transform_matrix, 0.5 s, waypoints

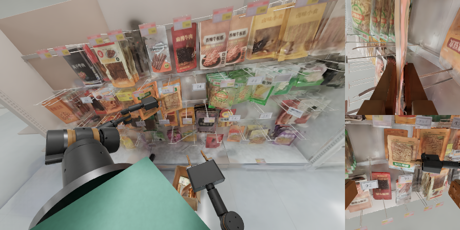R 378 270 800, 45 89 5, -89 45 -1, 72. L 522 686 926, 95 -30 -3, 28 94 -20, 4. Base. Head 49 43. Camera 126 40 1356, 45 64 -62, 73 -66 -16
right matrix: 0.028 -0.891 0.454 0.378 0.040 0.455 0.890 0.270 -0.999 -0.006 0.048 0.800; gripper: 0.072
left matrix: -0.088 0.283 0.955 0.522 -0.181 0.938 -0.295 0.686 -0.980 -0.199 -0.031 0.926; gripper: 0.004
base: 0.000 0.000 0.000
head: 0.850 0.751

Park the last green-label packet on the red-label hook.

right matrix: 0.027 -0.892 0.451 0.378 0.039 0.452 0.891 0.271 -0.999 -0.006 0.047 0.799
left matrix: -0.005 0.168 0.986 0.540 -0.087 0.982 -0.168 0.699 -0.996 -0.087 0.010 0.920; gripper: 0.001
head: 0.846 0.752
